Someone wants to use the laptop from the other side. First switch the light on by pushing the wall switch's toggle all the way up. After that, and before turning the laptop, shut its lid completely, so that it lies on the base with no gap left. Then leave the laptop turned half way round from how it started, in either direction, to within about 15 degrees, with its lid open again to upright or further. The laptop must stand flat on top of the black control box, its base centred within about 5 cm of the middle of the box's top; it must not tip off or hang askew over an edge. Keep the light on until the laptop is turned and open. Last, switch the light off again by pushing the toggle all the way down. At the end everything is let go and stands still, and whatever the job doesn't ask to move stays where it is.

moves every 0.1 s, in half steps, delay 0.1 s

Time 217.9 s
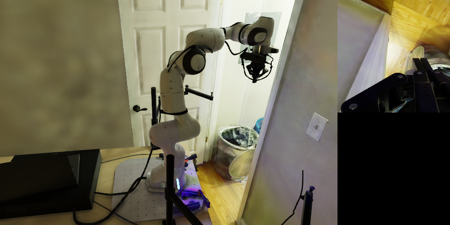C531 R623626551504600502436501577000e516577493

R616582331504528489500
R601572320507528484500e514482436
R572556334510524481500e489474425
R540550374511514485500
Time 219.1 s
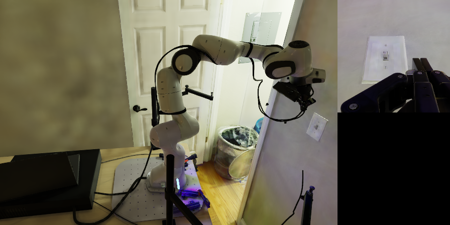C531 R661631477542590510475500597000e514574484

R532610457503496495500
R519600482503494500500
R506588498501494504500
R497578505500494506500
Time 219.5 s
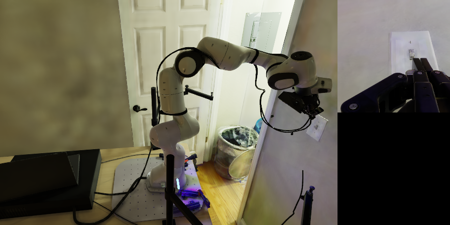C531 R666636469548587511477500597000e517573479

R491574508498494507500
R490572506496494508500
R488572505496494508500
R490564503498496507500
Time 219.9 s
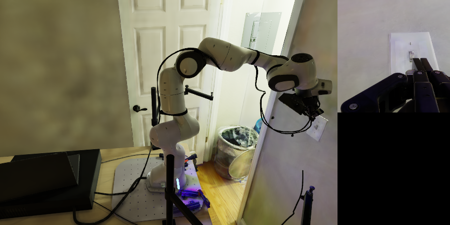C531 R667638469548587512477500597000e518573478

R493544501
R496522498
R499506498
hold
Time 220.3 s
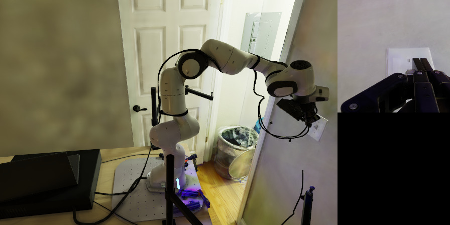C531 R666646470545588512475500597000e519573476

R500494500
R501494502
R500496500
R500494500
R500496500
R500496500
R500496500
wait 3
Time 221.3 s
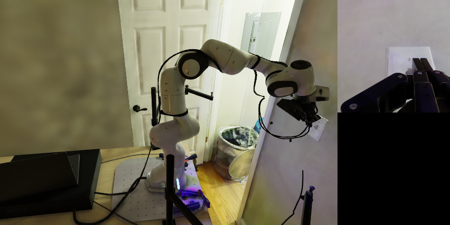C531 R666646469546588512475500597000e520573476

R504502502
R508504504
R515504505
R519506507
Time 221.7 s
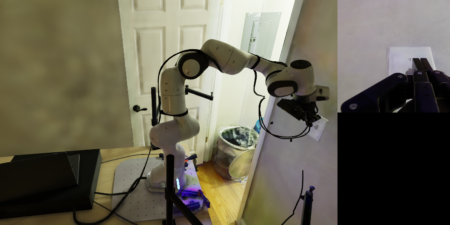C531 R666646469545589511474502597000e520573476

R523504509
R526504509507502499500
R529502509507502499500
R526502509507502499500
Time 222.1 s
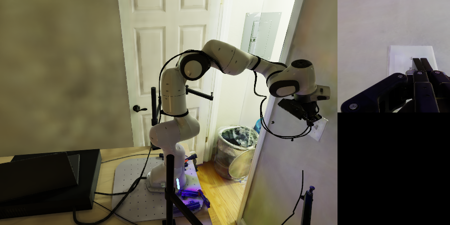C531 R668646470545589509474503597000e521573474

R527502511507500499500
R526502512507500499500
R526502512507502499500
R527502514508502501500
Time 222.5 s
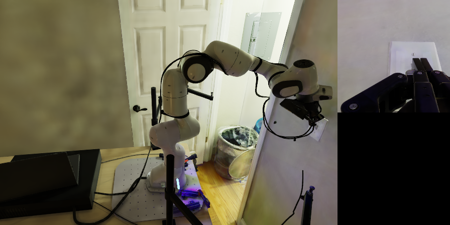C531 R670646470545589509474504597000e524573469

R527502514508502501500
R529502515510502499500
R527504514510500499500
R527504516510500499500
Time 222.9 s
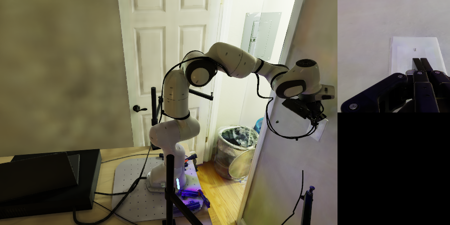C531 R673646470545589509475504597000e526573464

R526504518508500501500
R525506521508500501500
R522506520508502501500
R521508519508502501500
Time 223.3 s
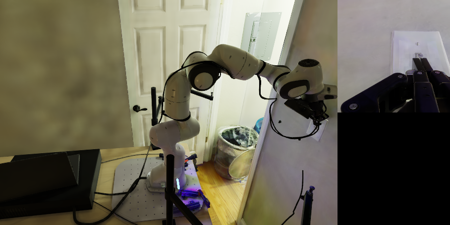C531 R676646470546589509474503597000e528574460

R521508516508502501500
R520510514507502502500
R522510513506500500500
R500500500500500500500
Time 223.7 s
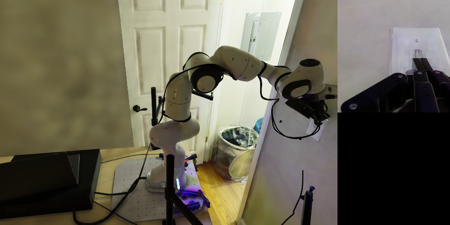C531 R677646471545589509475503597000e530575457

R500500500
hold
hold
hold
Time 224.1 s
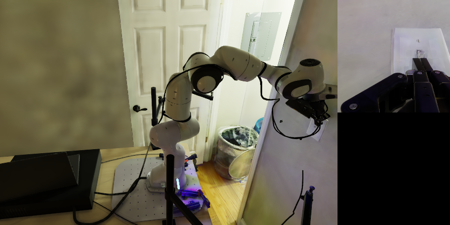C531 R677646470545589508475504597000e530575457

hold
R495508507506500500500
R491514511508500501500
R491520511507500499500
R490526506
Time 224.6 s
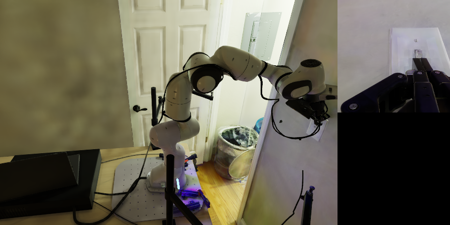C531 R677646471545589511475500597000e530575457

R491526502
R492522499
R492522499
R494524500
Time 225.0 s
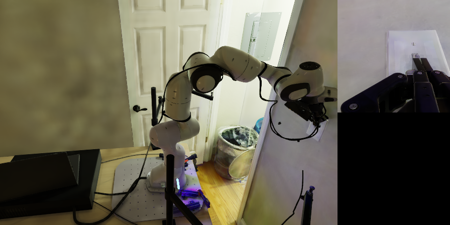C531 R677648472546588513475499597000e529575458

R494526500
R494526500
R494526500
R494526500
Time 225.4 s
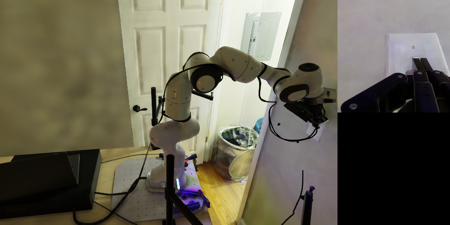C531 R676649472546588512475499597000e529575458

R494530500
R494532500
R494532500
R496532501
R497528500
R497524500
